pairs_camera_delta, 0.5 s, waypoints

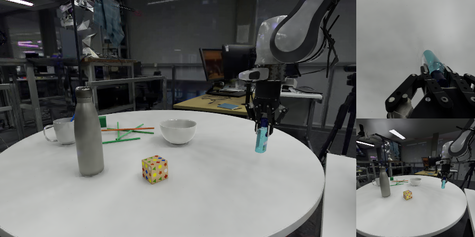R 280 43 669, -1 97 25, 72 18 -67, 31. Camera 306, 1 -97 -25

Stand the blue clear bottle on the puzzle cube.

position x=-193 y=-13 z=-72 rotation rx=-0.4 ry=+5.6 rz=+0.8 grip=-31
